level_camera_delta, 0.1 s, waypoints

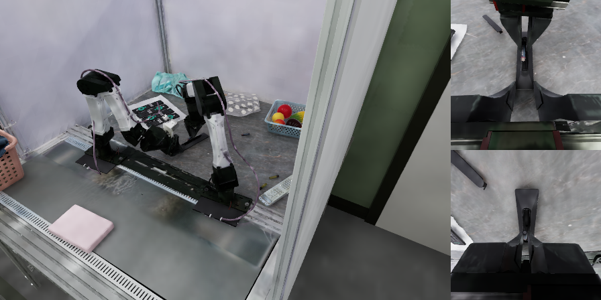R -156 856 1158, 9 98 17, 68 7 -73, 9. L -223 882 1092, 66 38 65, 70 1 -72, 44. Camera 902, 0 64 77, 100 0 0

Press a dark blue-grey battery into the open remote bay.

R502496497499501499491 L500500500499500500456
